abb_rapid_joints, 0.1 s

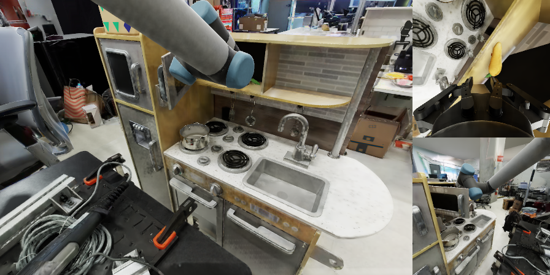R joints -186 -39 74 -171 -90 -134, 905 37 362, 71 -7 -70, 57 63 52, 45. Camera 260 -327 581, 64 54 -55, 63 -77 -3
MoveAbsJ [-186.2,-39.3,74.5,-171.0,-89.8,-133.9], vmax, fine, tool0;
g_MoveTo 44.7;

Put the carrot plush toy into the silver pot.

MoveAbsJ [-185.3,-37.6,71.1,-169.0,-90.1,-134.1], vmax, fine, tool0;
g_MoveTo 45.0;
